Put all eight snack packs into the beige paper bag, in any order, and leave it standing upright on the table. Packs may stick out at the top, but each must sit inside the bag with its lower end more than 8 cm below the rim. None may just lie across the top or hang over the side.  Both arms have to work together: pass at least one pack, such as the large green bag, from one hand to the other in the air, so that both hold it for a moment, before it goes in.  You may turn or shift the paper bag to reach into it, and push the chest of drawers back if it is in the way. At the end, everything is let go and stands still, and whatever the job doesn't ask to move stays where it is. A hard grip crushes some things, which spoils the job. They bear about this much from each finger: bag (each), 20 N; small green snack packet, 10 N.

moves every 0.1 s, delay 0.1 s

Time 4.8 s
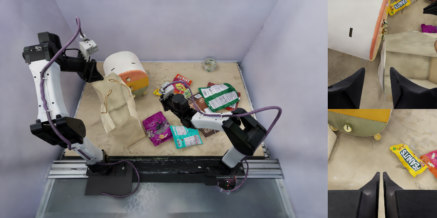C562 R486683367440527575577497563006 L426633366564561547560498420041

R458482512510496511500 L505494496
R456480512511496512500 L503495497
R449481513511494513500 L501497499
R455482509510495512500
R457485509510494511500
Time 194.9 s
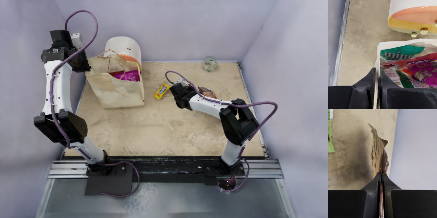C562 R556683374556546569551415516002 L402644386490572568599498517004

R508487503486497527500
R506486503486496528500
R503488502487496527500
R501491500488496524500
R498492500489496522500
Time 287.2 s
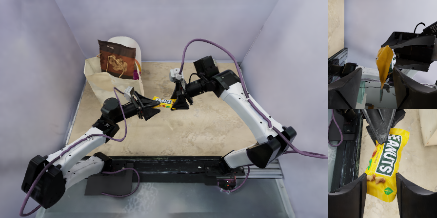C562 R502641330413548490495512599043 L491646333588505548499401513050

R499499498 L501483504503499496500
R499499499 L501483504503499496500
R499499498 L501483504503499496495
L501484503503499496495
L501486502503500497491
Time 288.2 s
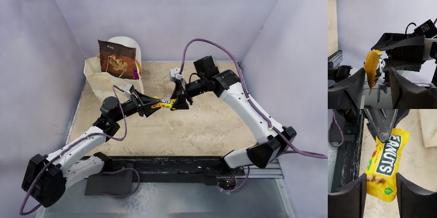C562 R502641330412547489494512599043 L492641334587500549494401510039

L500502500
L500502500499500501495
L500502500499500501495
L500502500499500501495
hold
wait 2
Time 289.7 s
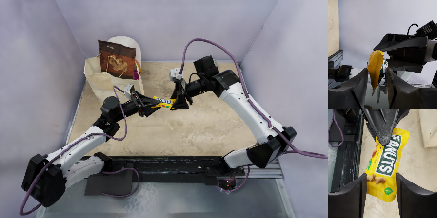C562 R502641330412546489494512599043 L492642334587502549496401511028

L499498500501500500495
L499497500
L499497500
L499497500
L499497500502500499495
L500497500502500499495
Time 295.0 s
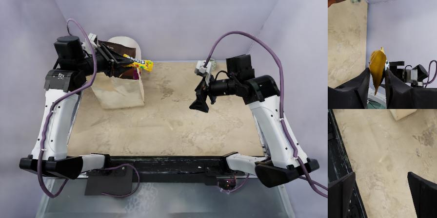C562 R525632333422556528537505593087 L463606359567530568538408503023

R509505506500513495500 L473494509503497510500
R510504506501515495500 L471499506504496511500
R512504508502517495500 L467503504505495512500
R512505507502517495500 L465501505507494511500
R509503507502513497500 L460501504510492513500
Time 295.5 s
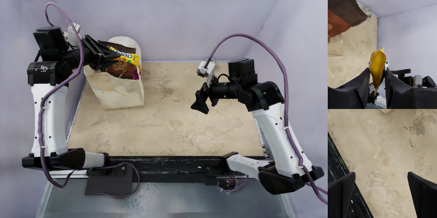C562 R529632333431559541552502586087 L450601362556531577550413499023

R506502508501509498500 L459505501511491515500
R503504509500505498500 L468504499510493513500
R501505508500503498500 L466506497511491516500
R500505508500502498500 L463506499513490518500
R500505507 L456508503512487522500
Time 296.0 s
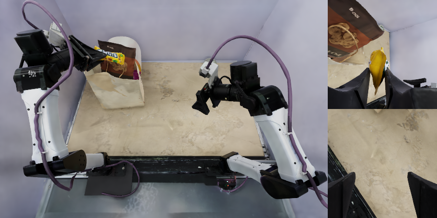C562 R530632334434559546557500582087 L435603362541530586564424496023

R499505506 L451508508511485525500
R499504505 L455502515507487527500
R499503503 L457501520504487528500
L460499525499488529500
L461500528495488529500
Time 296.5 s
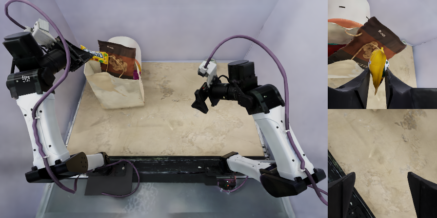C562 R530633335435561546558500581087 L422601366521530593583444499023

L467506528490489529500
L473514526486490528500
L478523522483492528500
L480528517482492526500
L483527510485493520500
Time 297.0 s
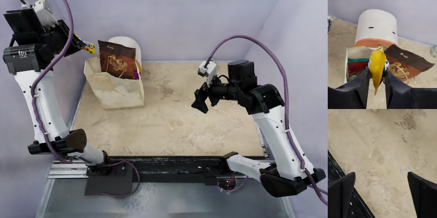C562 R530633335435561547558500581087 L415601378502542591596474510023

L487526504487495516500
L489523500490496513500
L492517501492497511500
L495516504494498510500
L496517505494498508500
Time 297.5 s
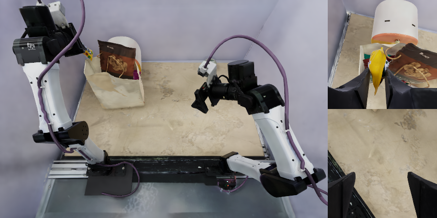C562 R530633335435561547558500581087 L413607378493551586598490515022

L496518506494498508500
L496519507494498507500
L496518507494498506500
L496515507496498505500
L496512506497498503500
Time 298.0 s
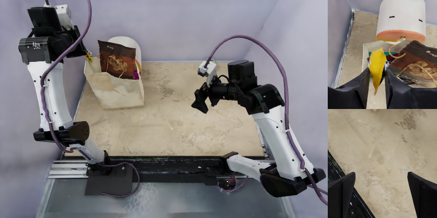C562 R530633335435561547558500581087 L412609379489553584599497515022

L497512506497498502500
L498508506
L498507506
L498506506
L499505505
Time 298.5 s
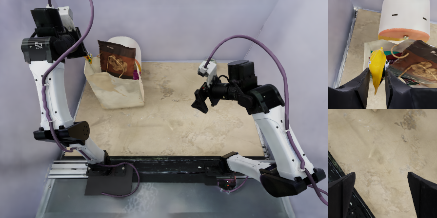C562 R530633335435560547558500581087 L412611379487555583599498517022

L499503504
L500502502
hold
hold
hold
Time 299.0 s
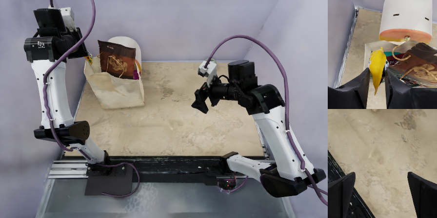C562 R530633335435560547558500581087 L412612380486555582598499517022

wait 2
L501511499496500500500
L501523498492500499500
L501533498488500498500
L501536497487500498500
L501537496486499497500
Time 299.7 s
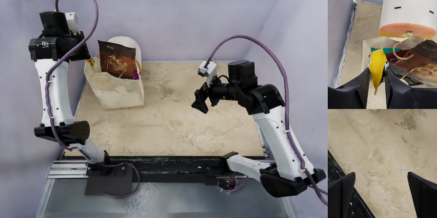C562 R530633335435560546558500581087 L412619381487561578599500517022

L501541496485498497500
L501531496488498497500
L502530495488498497500
L502527494489498497500
L502524493490498497500
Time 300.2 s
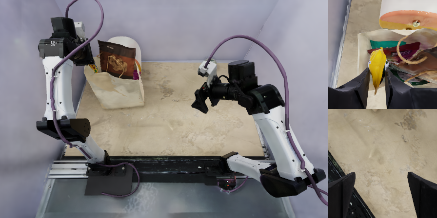C562 R530633335435560546558500581087 L412630382487571569599501517022

L501525493490498496500
L501522494491498496500
L501520494491498497500
L501516493493498497500
L501515493493498497500
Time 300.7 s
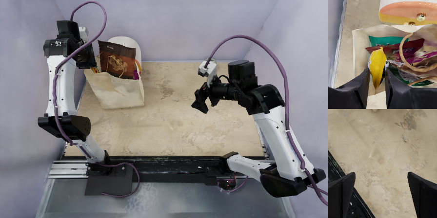C562 R530633335435560546558500581087 L412636382488575565599501517022

L501515492493498497500
L501514493493498497500
L501516493493498497500
L501516493493498497500
L501513493494498497500
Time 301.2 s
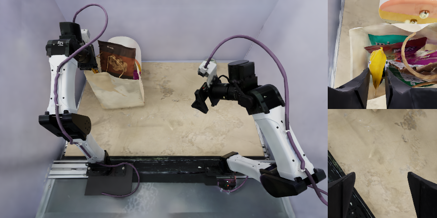C562 R530633335435560546558500581087 L412639382488577562599501517022

L501508493495498497500
L501506493496498497500
L501506493496498497500
L501506493496498497500
L501505494496498497500
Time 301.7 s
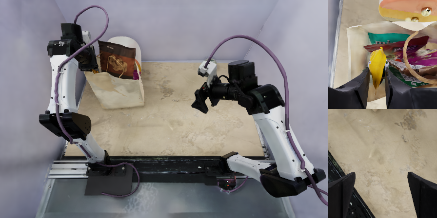C562 R530633335435560546558500581087 L412640382488578561598501518022

L501504495497499498500
L501502497
L501498499
L500496500
L500496501
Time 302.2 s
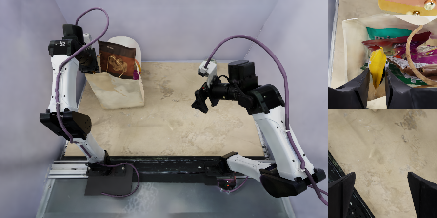C562 R530633335435560546558500581087 L413642380489581558598500519022

L500496501
L499495501
L499496501
L499496501
L499496500
L499496500
L499497500
L500497500
L500498500
L500498500
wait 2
L499498500
hold
L500498500501500500515
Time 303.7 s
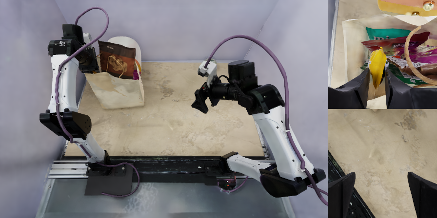C562 R530633335435560546558500581087 L413641380489581558598500519022

L500498500501500500515
L500498500501500500511
hold
hold
hold
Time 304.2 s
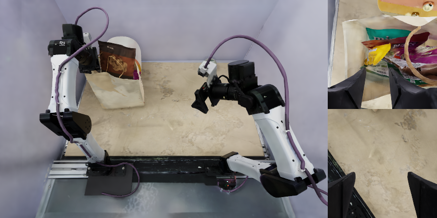C562 R530633335435560546558500581087 L413641381489580559598500519037

hold
hold
hold
hold
L500488498504500501500
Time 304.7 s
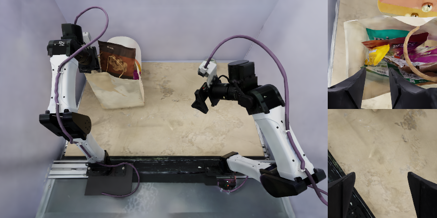C562 R530633335435560546558500581087 L413640380489580559598499519037

L499475497509500502500
L499460495515500503500
L498449495519501504500
L497446493520501505500
L497450492518501505500
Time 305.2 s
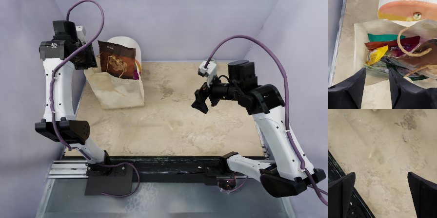C562 R530633335435560546558500581087 L413627377488568572598498518037

L495455491515501505528
L494456489513500505528
L495469493509500504520
L497483497505500503500
L498497500
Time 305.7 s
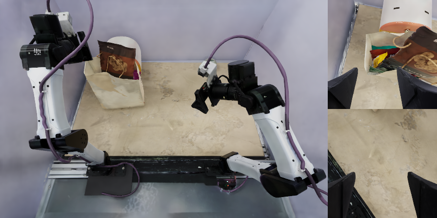C562 R530633335435560546558500581087 L412611373487554583598498517064

L498504504
L497505505
L497505505
L498505505
L498505505
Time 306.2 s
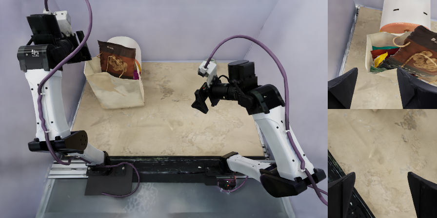C562 R530633335435560546558500581087 L412611372487554583599499517064

L498505505
L499505505
L499504504
L499501503
hold
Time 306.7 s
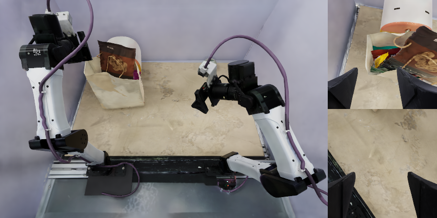C562 R530633335435560546558500581087 L412612374486555582599500517064

hold
L500498499
L500497499
L500497499
L500498499
L500498499
hold
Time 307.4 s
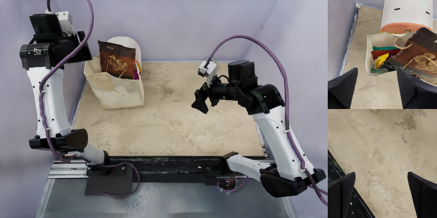C562 R530633335435560546558500581087 L412612374486555583599500517064

hold
hold
hold
hold
hold
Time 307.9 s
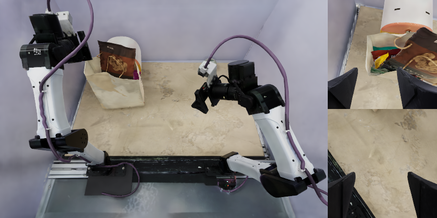C562 R530633335435560546558500581087 L412612374486555583599500517064

hold
hold
hold
hold
hold
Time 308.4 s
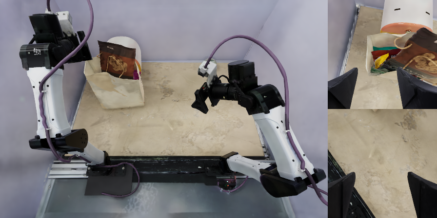C562 R530633335435560546558500581087 L412612374486555583599500517064

done
